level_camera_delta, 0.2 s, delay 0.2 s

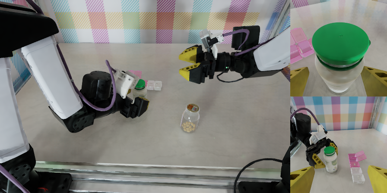R 113 316 478, -99 12 12, 12 1 99, 76. L -36 429 453, 61 39 69, 75 0 -66, 76. Camera 479, -1 69 72, 100 1 0

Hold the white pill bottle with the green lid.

R500500500500500500501 L509490505503501497501
